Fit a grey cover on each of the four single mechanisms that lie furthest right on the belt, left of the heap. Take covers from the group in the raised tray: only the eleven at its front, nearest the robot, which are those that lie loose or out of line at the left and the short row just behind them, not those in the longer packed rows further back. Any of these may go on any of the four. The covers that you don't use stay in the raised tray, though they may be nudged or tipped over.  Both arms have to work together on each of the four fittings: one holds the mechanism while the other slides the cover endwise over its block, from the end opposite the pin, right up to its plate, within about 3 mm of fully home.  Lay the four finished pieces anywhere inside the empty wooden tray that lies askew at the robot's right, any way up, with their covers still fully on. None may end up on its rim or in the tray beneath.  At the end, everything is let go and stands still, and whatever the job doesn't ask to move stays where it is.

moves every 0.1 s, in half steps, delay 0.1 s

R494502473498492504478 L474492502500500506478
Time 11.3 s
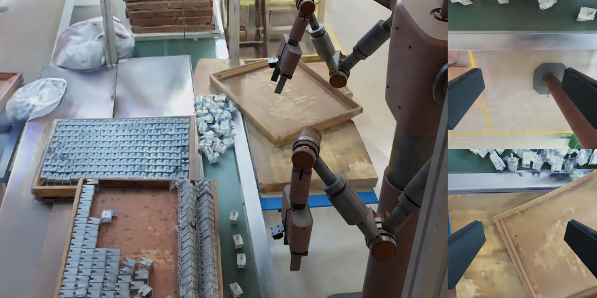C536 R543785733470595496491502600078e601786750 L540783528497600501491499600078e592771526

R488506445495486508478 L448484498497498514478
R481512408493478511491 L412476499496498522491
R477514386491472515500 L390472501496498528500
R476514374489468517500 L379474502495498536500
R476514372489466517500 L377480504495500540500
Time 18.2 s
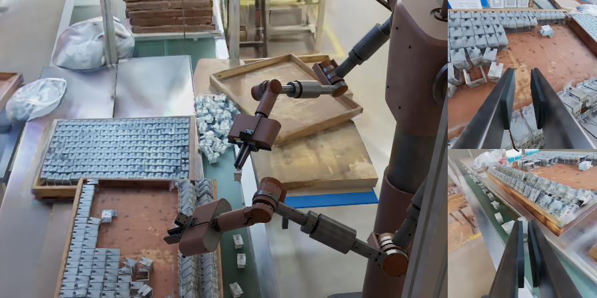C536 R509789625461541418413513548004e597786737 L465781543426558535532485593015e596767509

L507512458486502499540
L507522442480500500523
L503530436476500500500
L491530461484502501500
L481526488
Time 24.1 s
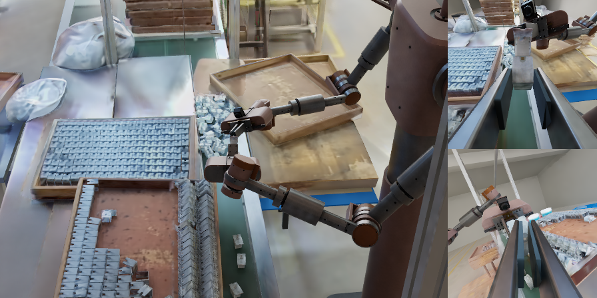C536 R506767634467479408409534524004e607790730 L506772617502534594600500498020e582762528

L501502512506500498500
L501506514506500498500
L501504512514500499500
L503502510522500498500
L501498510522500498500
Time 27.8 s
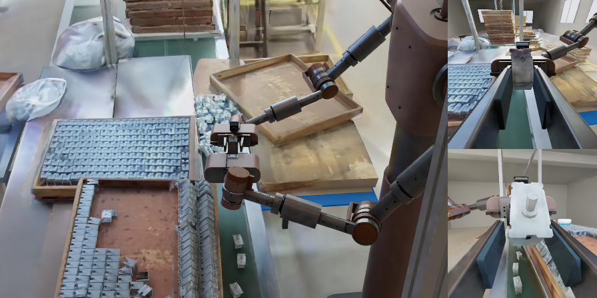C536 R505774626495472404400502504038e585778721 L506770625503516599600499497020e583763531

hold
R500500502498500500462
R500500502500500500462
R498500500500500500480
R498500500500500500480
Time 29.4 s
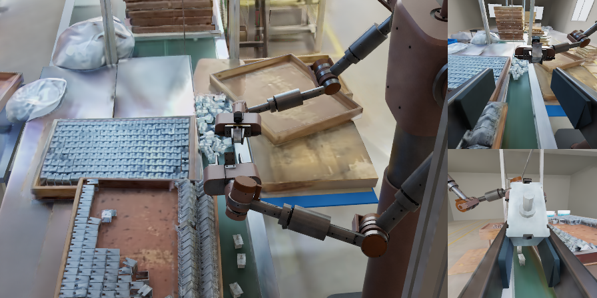C536 R511781648497488401400502503020e592783741 L500770605488521597599495514056e588765519

R550538621542498503490 L452524382485462493500
R550538621544496504490 L451520384485462493500
R550536623544496502490 L447522383483460491500
R548536622544498502490e538480597 L443522385483458491500e527502466
R548536622542498503490e539476587 L439520387483458493500e520502478
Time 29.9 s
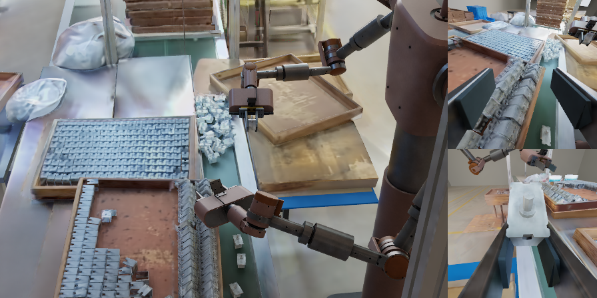C536 R524790678500527404400501500020e602780771 L486776575458537583587490549056e596766505

R546534622542498503490 L437520388483456493500
R546534624542498501490 L434520394483456491500
R546534622544498502490 L434520398481456490500
R546534622544498502490 L434520400481456490500
R548534622542496501490 L432516402481456490500
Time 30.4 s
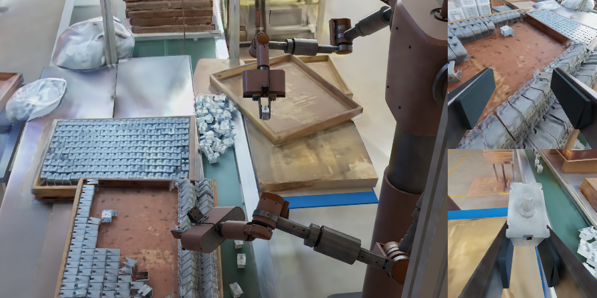C536 R535798709501560420400499498020e611771792 L469782548434553553559492580056e597764503

R548534624542496501490e539460559 L431518408481458490500
R548534622544498502490e542460554 L433516414483460491500
R543546614538500501490 L444522451488476495500e463486537
R539560608532498503490 L453526486494490500500e467490537
R531586583518500499490 L472520504
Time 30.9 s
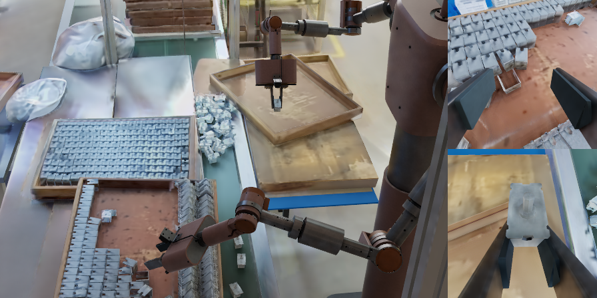C536 R547810738502584445400499495020e621762805 L454787531426562527534500594056e590760507

R523602558508500499490 L484514503
R519590536 L492504501
R514566523
R507540509e511516489
R504524502e505514488
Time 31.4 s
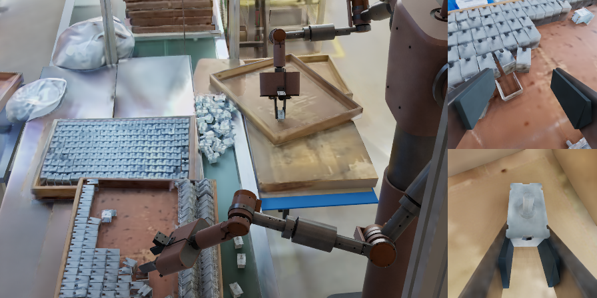C536 R551829748502586449400499495020e628762807 L452789531427563526534500594056e587759510

R500510498
hold
hold
hold
R500502500500500500518 L477498512496502496460
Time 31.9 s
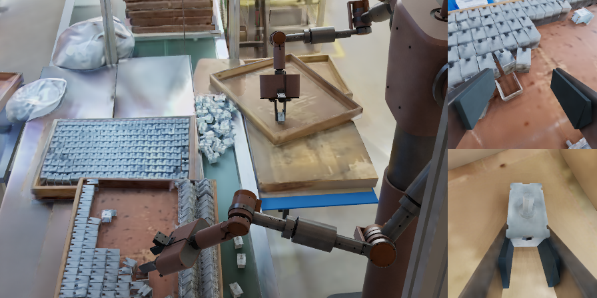C536 R550829747502585448400499495020e628763806 L452789531427563526534500594056e584756511

R500500502500500500518 L452494526495504494460
R502474506500500500511 L427486534493506491462
R501448510 L413486535491508489479
R493426489498502500518 L438496525493504491500
R485414465498506502518 L471510514497500494500
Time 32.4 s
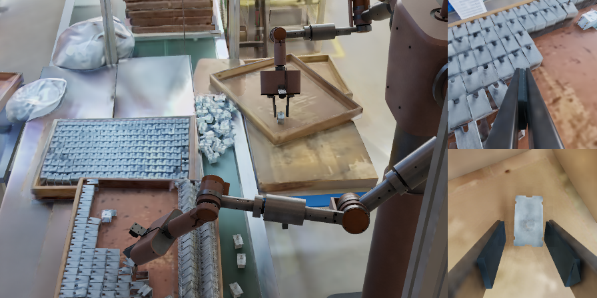C536 R551822748502586448400501497050e627762806 L435787539432569525538504592000e571741520

R478434422496506504505 L496520500
R477460392494508503500 L509522489
R476472378492508503500 L507512491
R476474376492508503500e459552436 L502506494
R474474375494508503500e456554428
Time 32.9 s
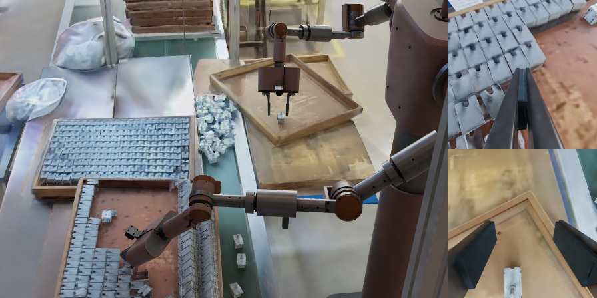C536 R545811723496583444400500506055e619768799 L436793538434571525539504592000e568736523

R476472374494508503500
R476472376492510503500
R476472376492508503500
R476472376494508502500
R476472376494508502500
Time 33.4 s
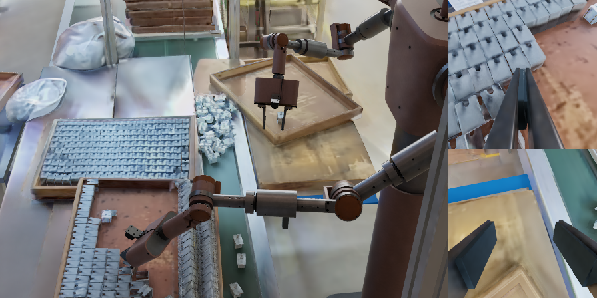C536 R538805692490580441401499516055e608778780 L436792538434571525539504592000e568736523

R478472374492508503500
R478472374492510503500e460526402
R478476376494510503500e464522397
R476476376494508502500
R474484373492508501500
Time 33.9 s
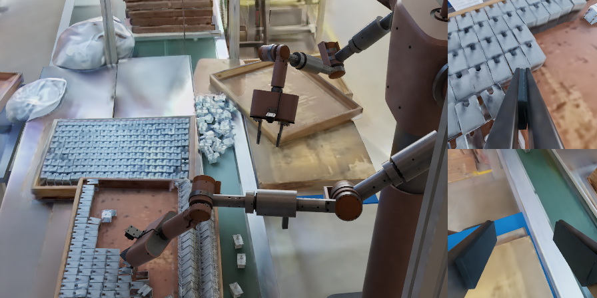C536 R532799661482576438403498526055e597783757 L436792538434571525539504592000e568736523

R472490373492510503500
R474502375492512501500
R472510377492512501500
R470520379494512502500
R470526379494510502500
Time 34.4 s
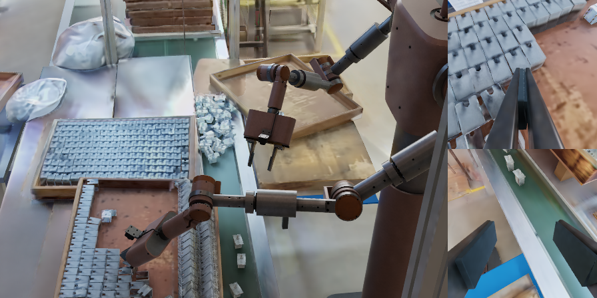C536 R524800631473572436407499537055e593784734 L436792538434571525539504592000e568736523

R469530383492510501500
R469534383492512501500
R469536389494512502500
R471536393494510500500
R476534424496506500500e478474454
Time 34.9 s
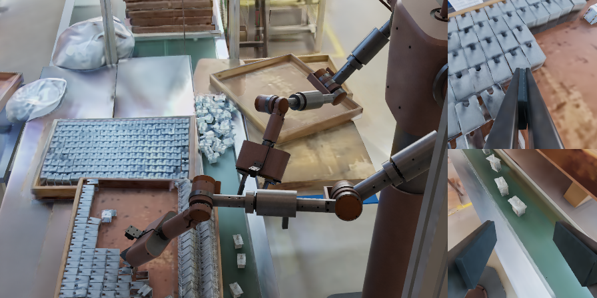C536 R515809602465567435412500547055e591781715 L436792538434571525539504592000e568736523

R484530449e472476478
R488522473
R493514485
R497506494
Re489496507
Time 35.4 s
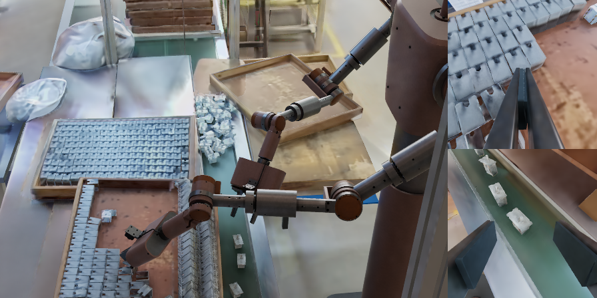C536 R512815595464567435412500548055e588777709 L436792538434571525539504592000e568736523

Re489496507
hold
hold
hold
R494512481500500500475 L508510501
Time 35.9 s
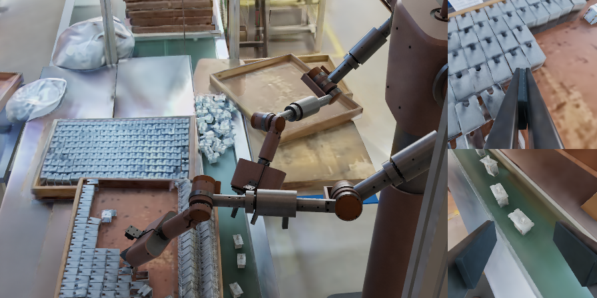C536 R512814595465567434412500548055e586776708 L436792538434571525539504592000e569738522

R483526464500500500475 L516520501
R483532462500500500491 L523518516
R485532469e478476478 L528510530
R492524479e479480490 L529506537
R493514489 L529506537
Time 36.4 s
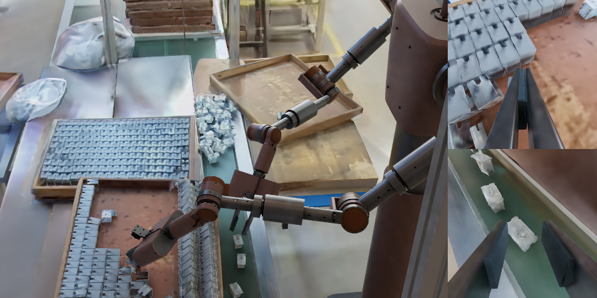C536 R508821588464567435412500548032e584773704 L441794542433570525538504592000e573745521

R498506496 L522506526
L514504519
L514484503500500500540
Re483492511 L519466494502500502540
Re481490512 L544470472503500508540
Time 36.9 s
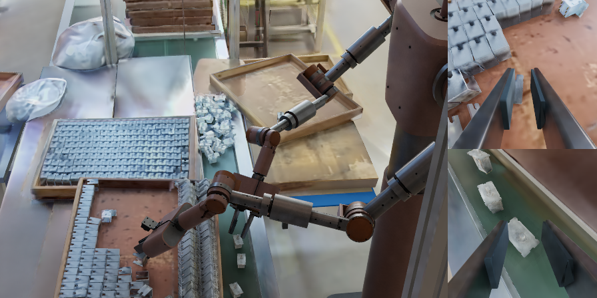C536 R508822587465567434412501548032e582771703 L446791546433570526539503592038e579753518

L568482455505500514518
L558500459505500512506
L537510471503500508500
L511510489
Re485492509 L498510500
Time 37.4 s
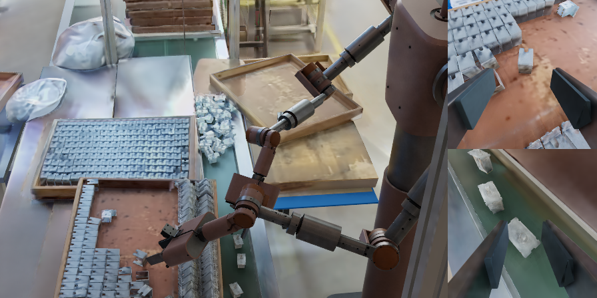C536 R508822587464567435412500548032e581770704 L456790538427563527538504592056e590762510

Re485492509 L496504502
hold
hold
hold
L483512511502508498478
